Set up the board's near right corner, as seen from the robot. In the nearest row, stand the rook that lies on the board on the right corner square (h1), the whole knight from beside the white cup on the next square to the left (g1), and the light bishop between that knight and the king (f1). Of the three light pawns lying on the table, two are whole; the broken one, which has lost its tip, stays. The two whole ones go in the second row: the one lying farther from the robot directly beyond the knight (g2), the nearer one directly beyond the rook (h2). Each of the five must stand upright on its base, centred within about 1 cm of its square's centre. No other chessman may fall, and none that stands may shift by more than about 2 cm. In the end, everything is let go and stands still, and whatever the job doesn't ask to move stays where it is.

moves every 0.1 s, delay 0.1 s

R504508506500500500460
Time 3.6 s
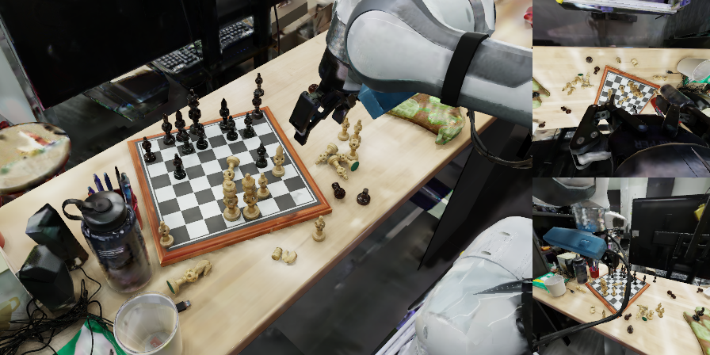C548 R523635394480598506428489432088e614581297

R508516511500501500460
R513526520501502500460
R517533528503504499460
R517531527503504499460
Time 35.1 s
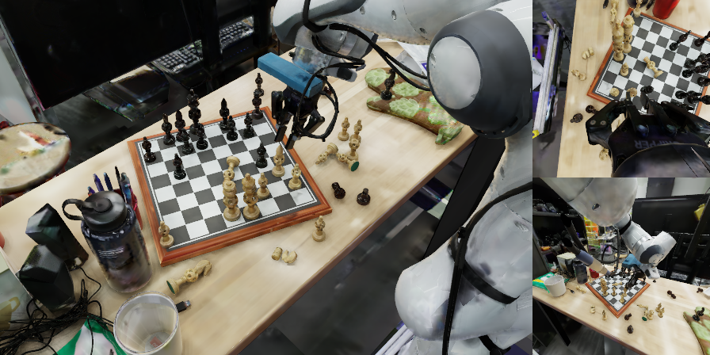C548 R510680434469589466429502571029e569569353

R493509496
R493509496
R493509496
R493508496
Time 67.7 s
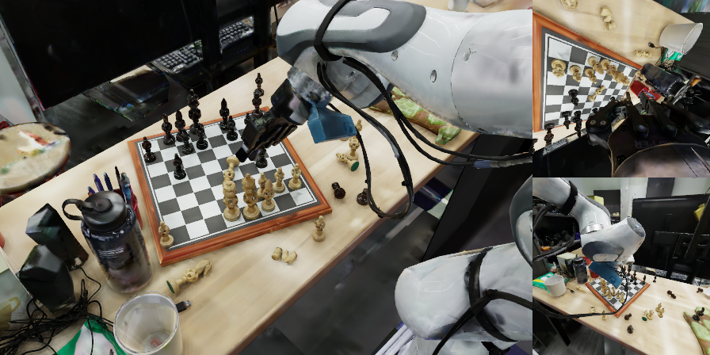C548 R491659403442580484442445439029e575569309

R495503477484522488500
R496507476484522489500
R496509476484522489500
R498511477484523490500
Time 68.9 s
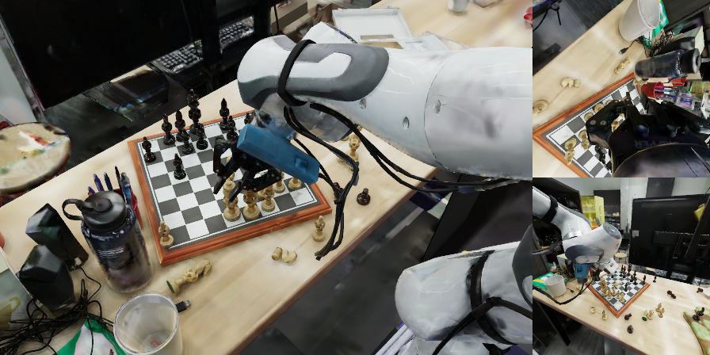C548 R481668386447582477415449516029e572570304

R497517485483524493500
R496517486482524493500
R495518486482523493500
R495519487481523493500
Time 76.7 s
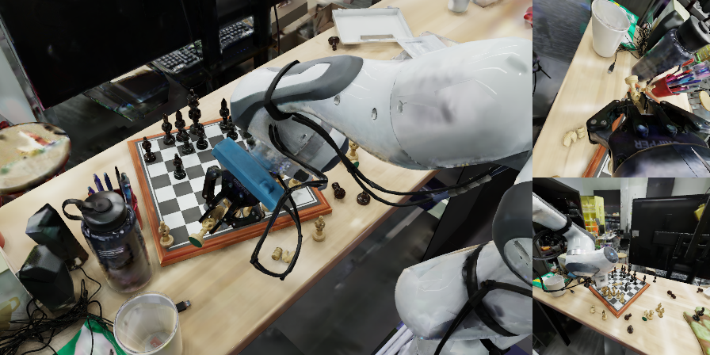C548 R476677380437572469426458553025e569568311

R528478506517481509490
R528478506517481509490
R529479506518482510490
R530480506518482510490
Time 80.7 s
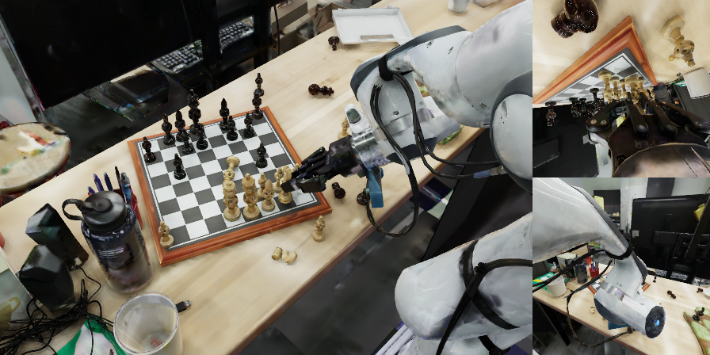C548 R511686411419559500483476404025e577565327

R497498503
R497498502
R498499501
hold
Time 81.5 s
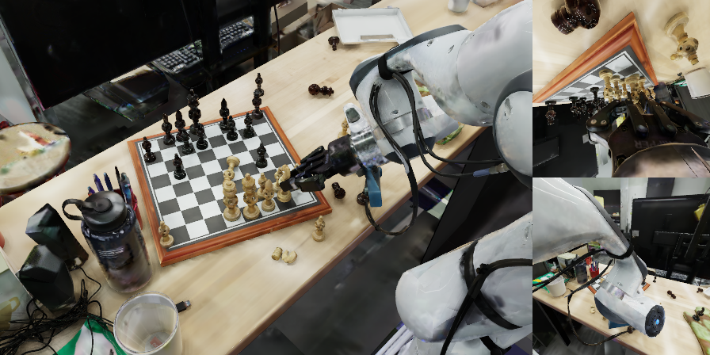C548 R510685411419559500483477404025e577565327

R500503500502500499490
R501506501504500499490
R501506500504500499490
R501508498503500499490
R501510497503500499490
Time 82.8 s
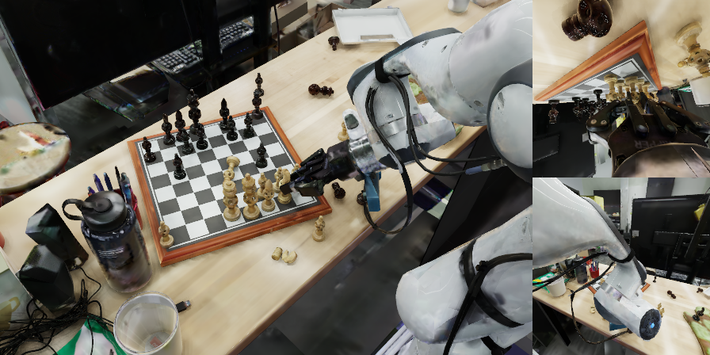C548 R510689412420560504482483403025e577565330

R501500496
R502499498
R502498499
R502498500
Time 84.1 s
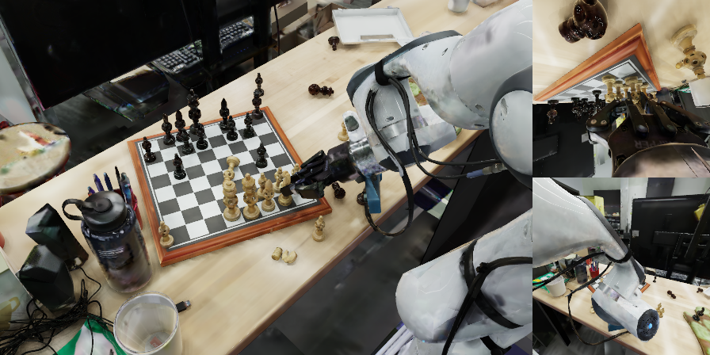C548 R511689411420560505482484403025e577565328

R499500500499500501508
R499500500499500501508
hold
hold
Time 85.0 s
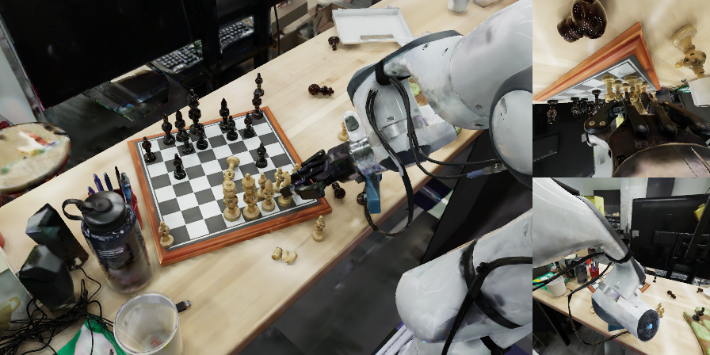C548 R511689411420560504482483403033e577565328

R505495500
R510488500
R515481500
R517474499
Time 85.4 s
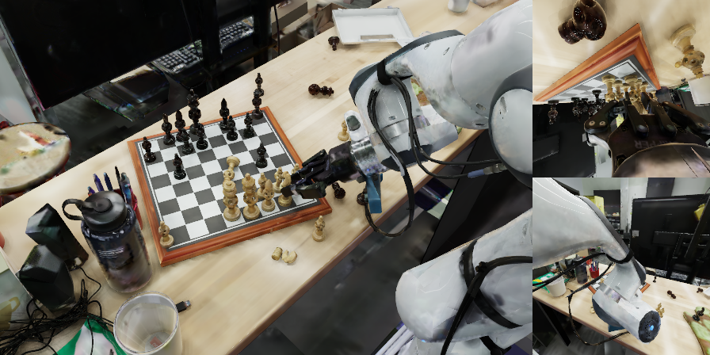C548 R512688412420559504482482403033e577566327

R514464497500499498500
R509458495
R497449495498498496500
R486443497497497495500
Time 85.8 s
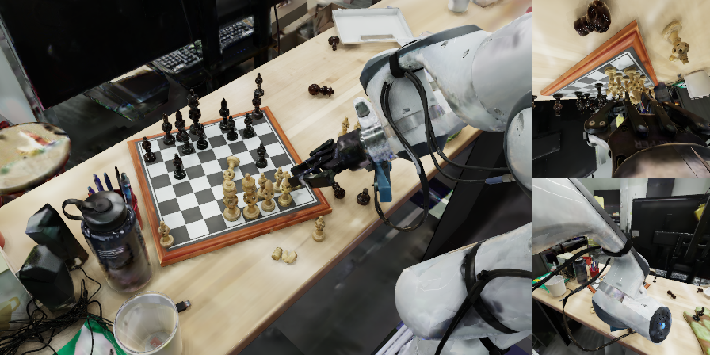C548 R514679412420560502483481403033e579566319

R476452502491502495500
R469466507487506495500
R470484508483511494500
R473496509481513493500
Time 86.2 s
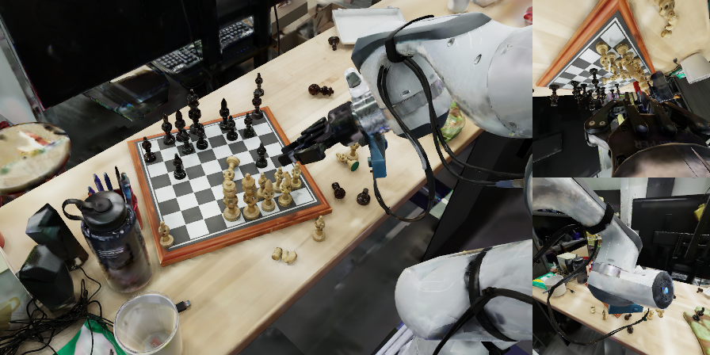C548 R507666413422562499478470407033e579568312

R478504511482516490500
R480508514484517487500
R481509515488518484500
R482508515490519482500
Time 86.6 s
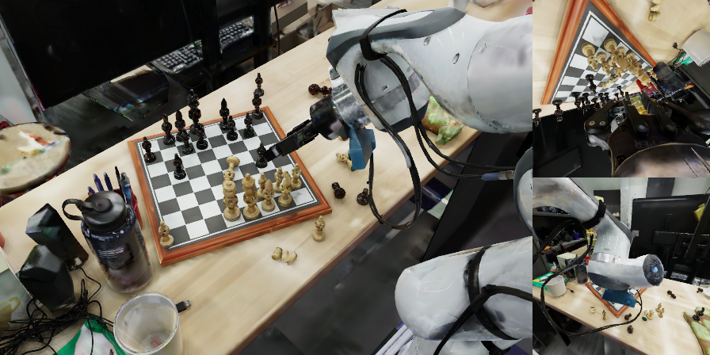C548 R502667414427569499460456419033e576567313

R482508514493520481500
R482507514494520482500
R483507514496521482500
R484507516497522483500
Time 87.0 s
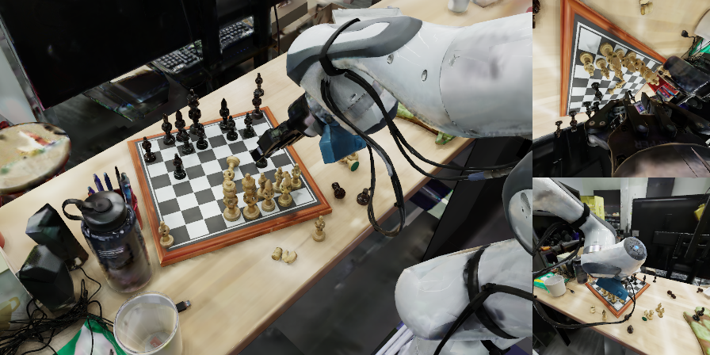C548 R497670416441581505437459434033e573568313

R485506517498523484500
R484506518499523485500
R484506518500524486500
R483506518502524487500
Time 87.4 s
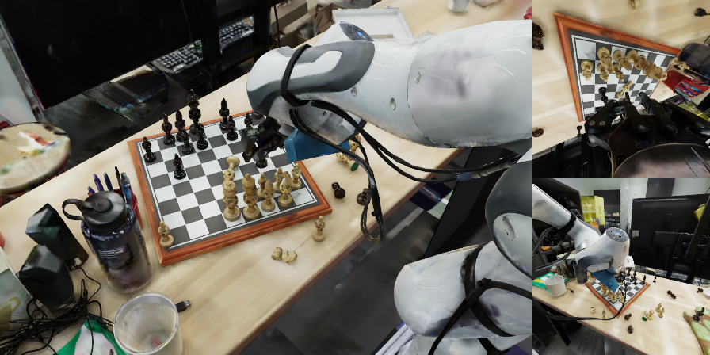C548 R494673418458590514418469452033e568568313

R482505517503524488500
R481505517504524489500
R480504516506524490500
R480504516507524491500
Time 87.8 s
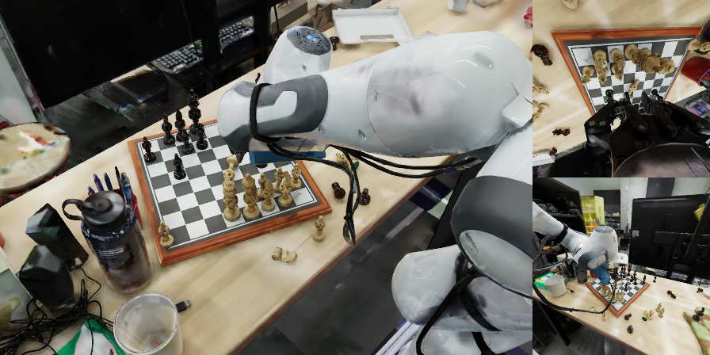C548 R490677421476594523405482474033e560569314

R479503516508524491500e469509502
R480503515509524491500e465512497
R479502516511523492500
R480502515511520492500
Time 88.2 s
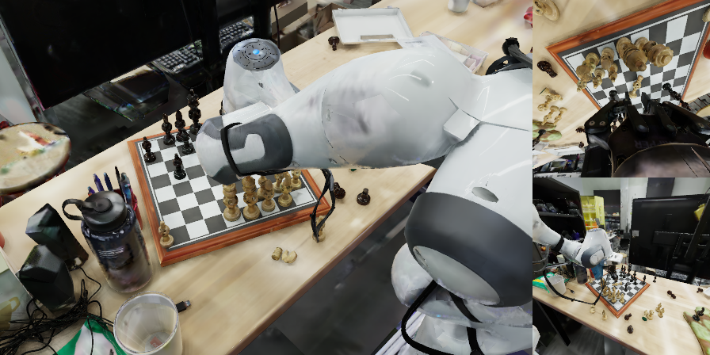C548 R486681424491595531400492498033e551572314

R484500513510516492500
R488500510509510493500
R491500508507506494500
R492500507506504495500
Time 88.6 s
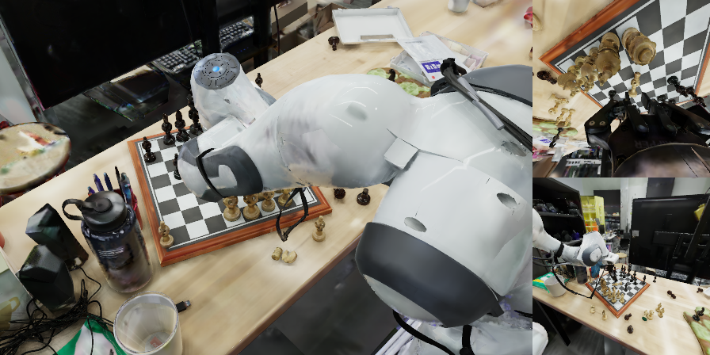C548 R483684426501593537401496511033e542576312

R491501507505503496500
R490501507505502496500
R489501506505501497500
R490498505504500497500
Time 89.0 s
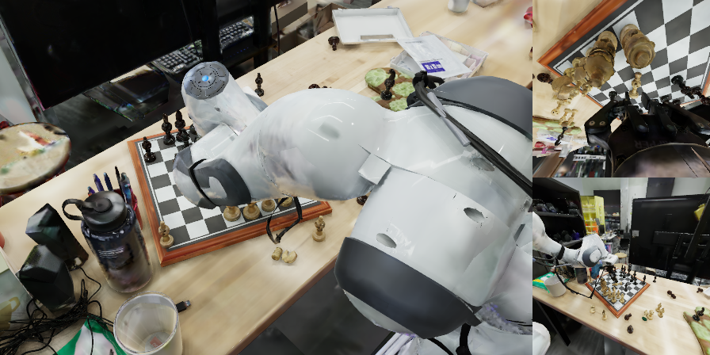C548 R483686427504592539401499515033e539578312

R490496504504500498500
R491494504504499498500
R491493504504499498500
R490493503503499498500
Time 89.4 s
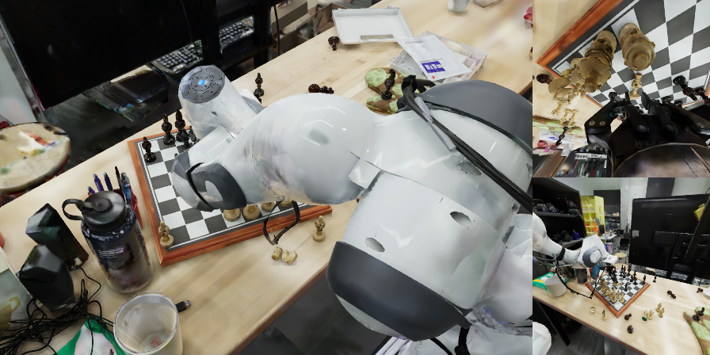C548 R483687427505592539401499515033e537579312

R490493503503499498500
R492494502503499499500
R495496502
R499498501
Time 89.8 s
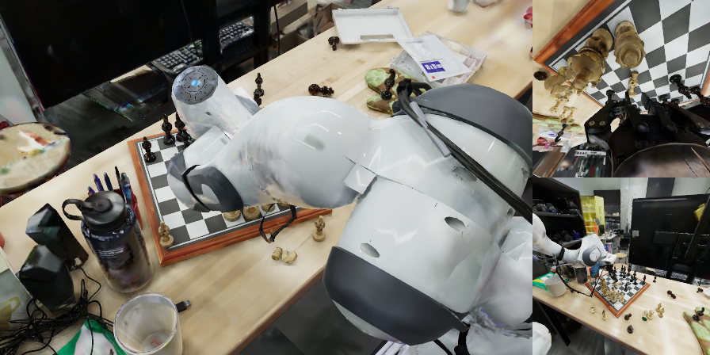C548 R480685428506591542401500514033e536580311

hold
hold
hold
hold
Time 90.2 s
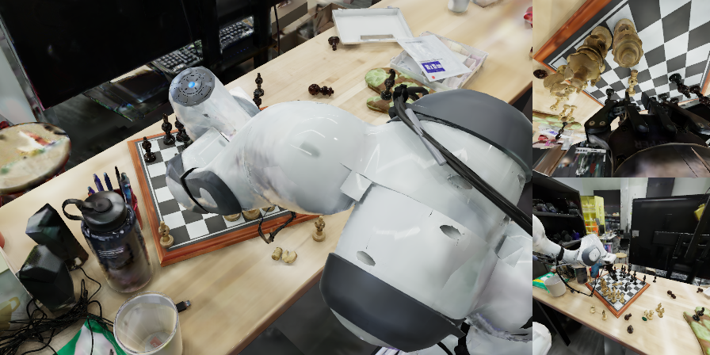C548 R480685428506590542401500514033e536581310

hold
R500505501499502500507
R500510502499504500507
R500513503499506500505
R499514503500507500500
R499513503500508500500
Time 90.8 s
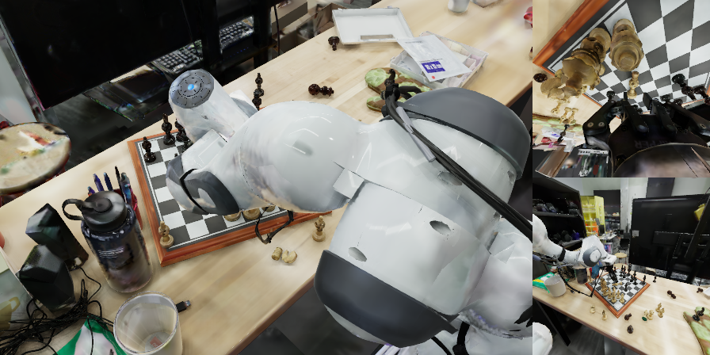C548 R481688429508591541402500519040e534581312

R498512502500508500500
R498512502500508500500
R497513502501508501500
R497510502501506501500
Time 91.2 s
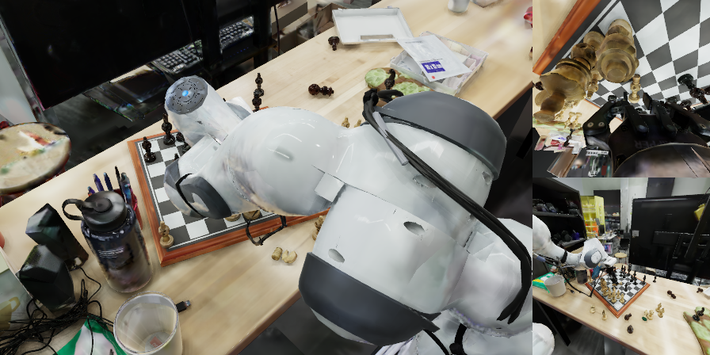C548 R481692429512591540404501526040e531583312

R497509502500504501500
R497508502
R496509501
R496509501
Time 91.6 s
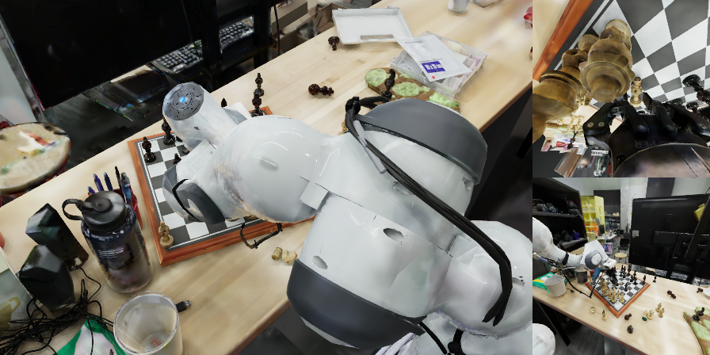C548 R482695430514591540404501529040e528585313

R495509501
R495507502
R494504502
R494502503
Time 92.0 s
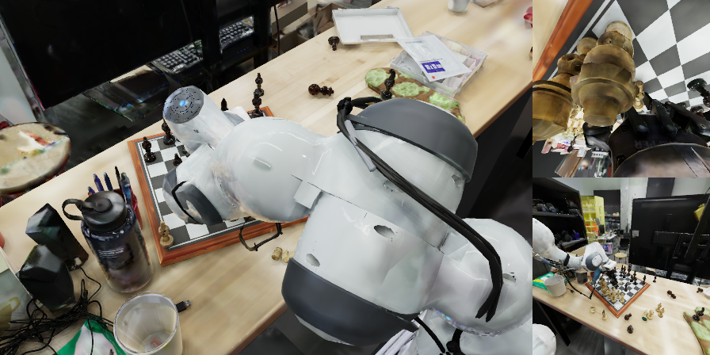C548 R482698429515591539405503530040e527586314

R493500503502499502500
R493500503502499503500
R493499503502499503500
R493499503502500503500
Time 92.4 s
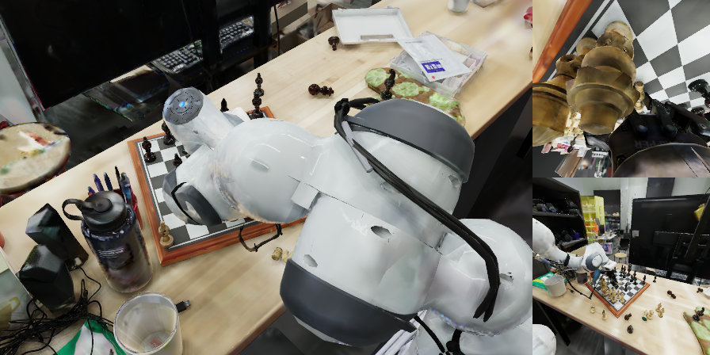C548 R482698429514591539405502530040e527586313

R495499502
R497500502
R498500501
hold
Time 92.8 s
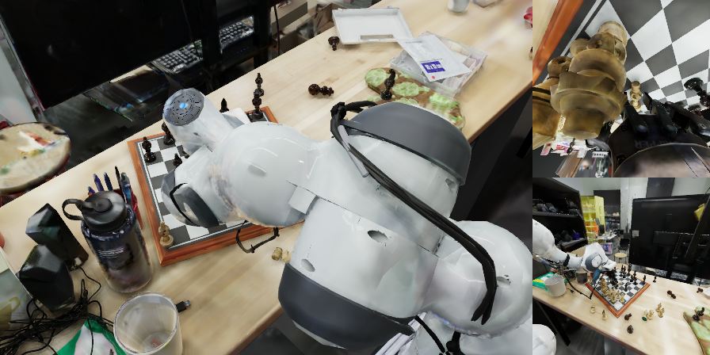C548 R481698430513591541405500530040e526587313

hold
hold
hold
hold
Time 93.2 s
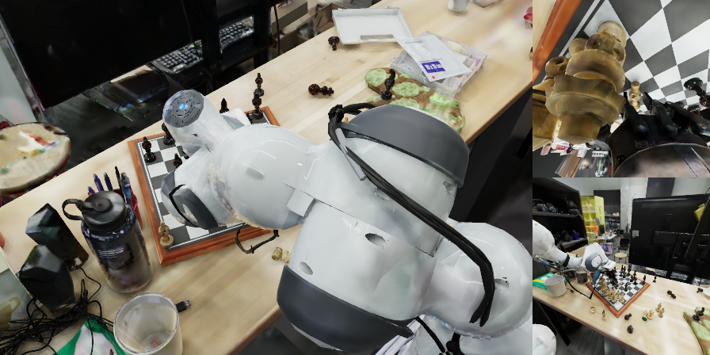C548 R481698430513590541405500530040e526587313

R500500500499499500460
R500500500499499500460
R500500500499500500464
R500500499500500500473
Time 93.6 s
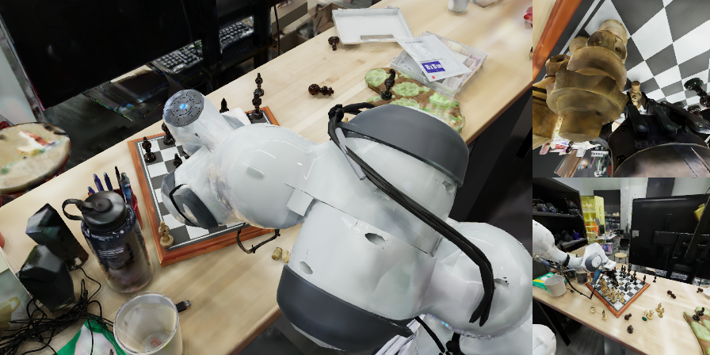C548 R481698430513590541404500529024e526587313

R499500499500500500476
R499500498499500500476
R500500499499500500476
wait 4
R501489498
R501478497
R503466493498504504490
R506457488496508507490
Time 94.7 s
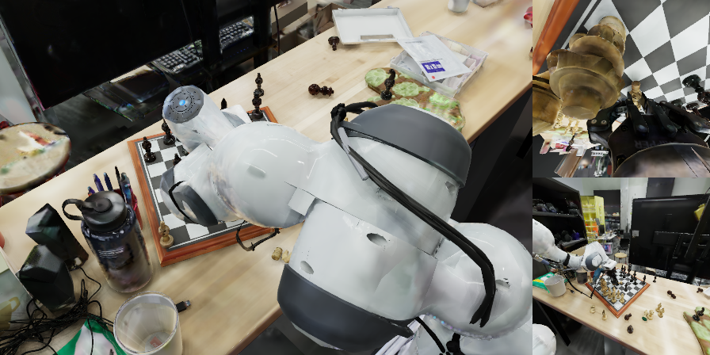C548 R481694431512590541405499530024e528586312

R509459484494513510490
R512465482492518513490
R515472482491520514490
R519476483490522515490
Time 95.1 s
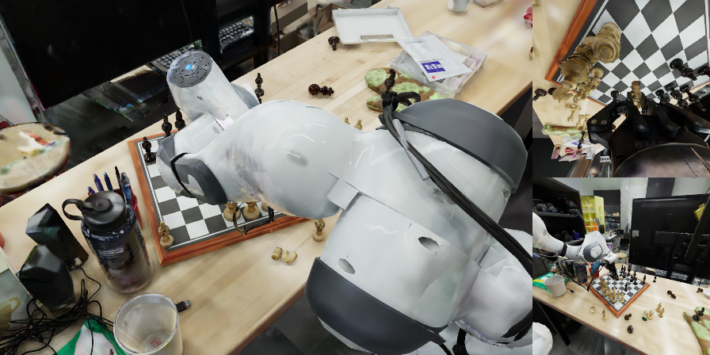C548 R483681429507593535410491543024e535581309

R521480483488521516490
R521483483487520517490
R520487484485518517490
R519489485484517518490
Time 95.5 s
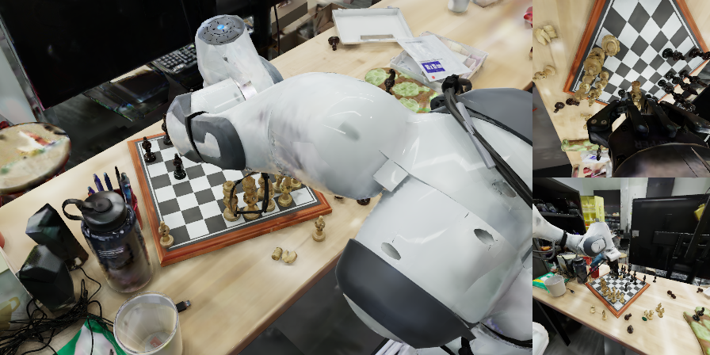C548 R488674427497597524422483560024e542577309

R518491485483516518490
R517492486482515518490
R517493486482513518490
R517494486481512518490
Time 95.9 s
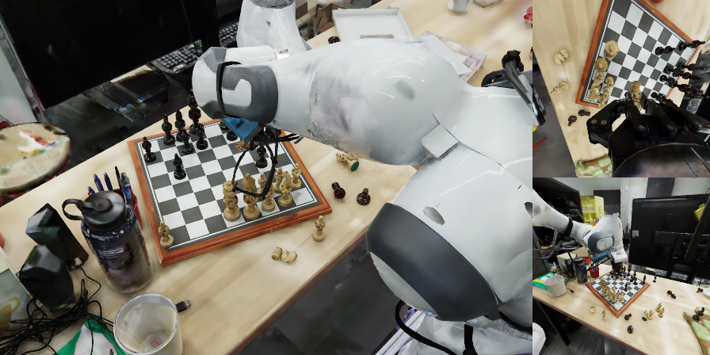C548 R494669425482598510435481574024e549573312

R517494486481512518490
R518493487481512517490
R518493487480513517490
R518493487480513516490
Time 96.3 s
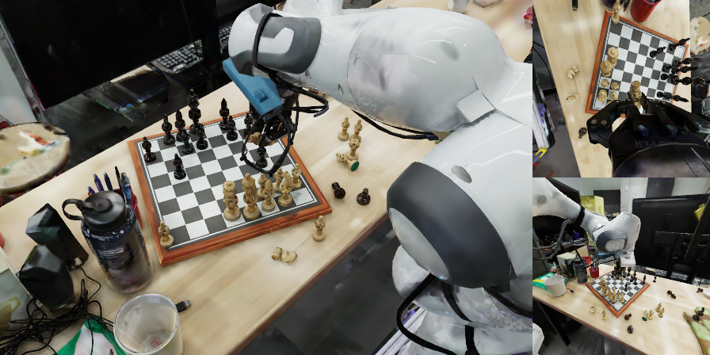C548 R499666424465594496449485584024e554571316

R519493486480513516490
R519493486479512515490
R521494486479512515490
R522494487478513514490
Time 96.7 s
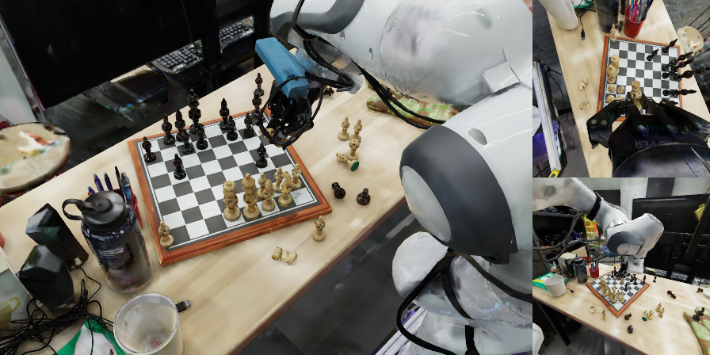C548 R505663422450585484461494592024e558569320

R527495487478512515490
R531496487477510516490
R532506484479507519490
R532516483481504522490
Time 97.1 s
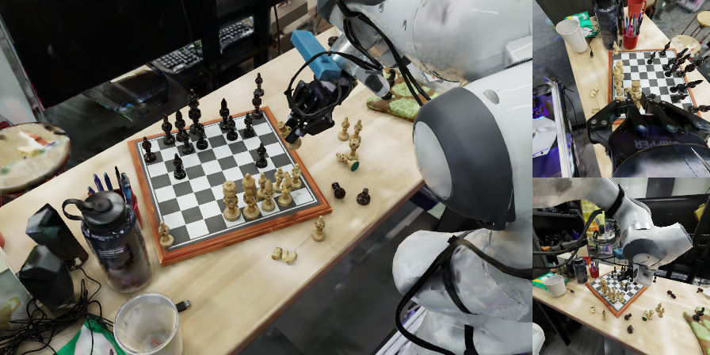C548 R514661421436572474469507595024e563567327

R523529482484502523490
R514537482486501522490
R504537484488500520490
R498535485489500518490
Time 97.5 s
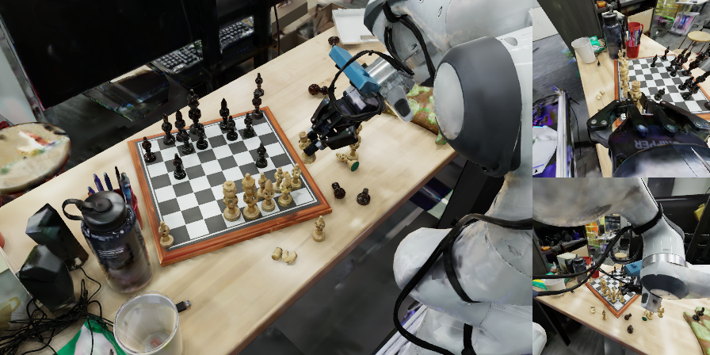C548 R521670418422553467468511594024e570567339

R496531488490500514490
R497528490492500511490
R498525491493500508490
R498521493495500505490
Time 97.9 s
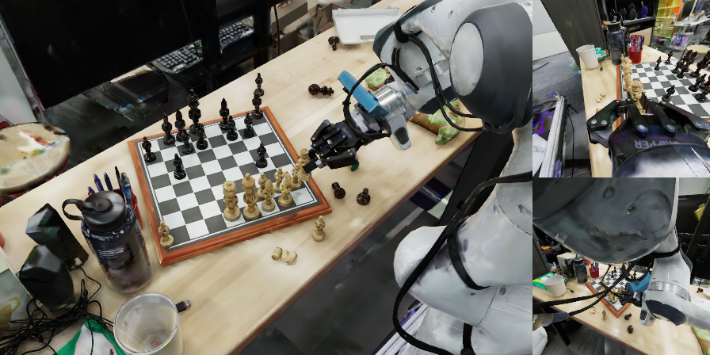C548 R520677415416540463466513593024e576568351

R499519495496501502490
R499517497497501500490
R500516498497501499490
R500515498497501499490
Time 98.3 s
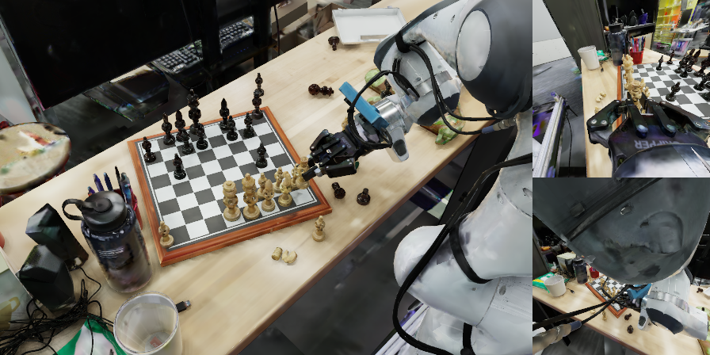C548 R519681415415536463465513593024e579569356

R500515497497501499490
R500516497497501498490
R500515497497501498490
R500512496498501498490
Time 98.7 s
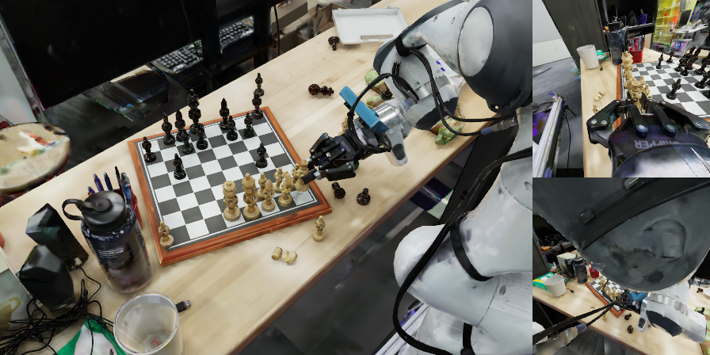C548 R519684415414535463465513593024e580570358

R500509496498500498490
R500507496498500498490
R500507496498500498490
R500507496497500497490
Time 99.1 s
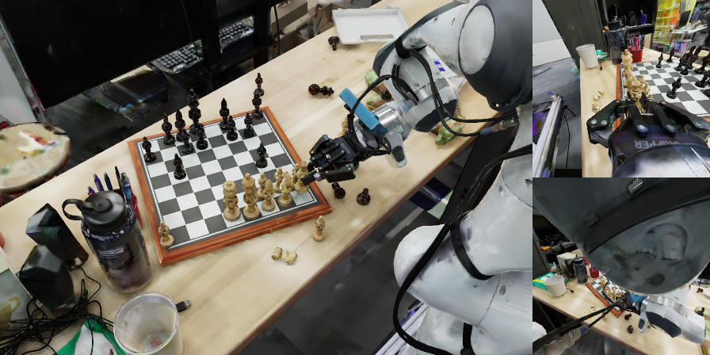C548 R519684415414535463465513593024e581571359

R500506496497500498490
R500505495497500498490
R500504496498500498490
R501503496
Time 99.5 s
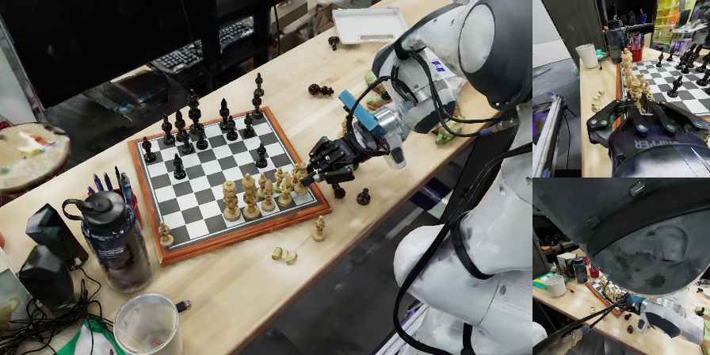C548 R519686415414535463466514593024e581571360

R502501497
R502500498
R502500498
R501499499
